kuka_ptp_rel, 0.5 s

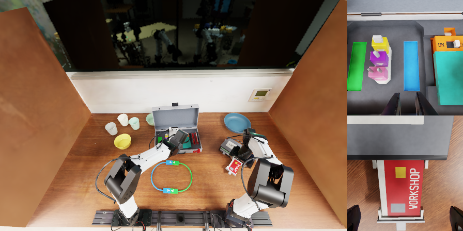R joints -20 94 67 -62 2 22, 270 -352 92, 0 -3 -100, -67 -74 3, 77. L joints -39 99 68 -23 -29 -34, 388 41 132, 69 5 -72, 8 -100 1, 15. Camera -75 20 878, 68 2 -74, 1 -100 -2

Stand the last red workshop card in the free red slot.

R: PTP_REL {A1 -0.03, A2 0.33, A3 0.38, A4 -0.35, A5 -0.11, A6 -0.06}
R: GRIP(78.1)
L: GRIP(14.2)
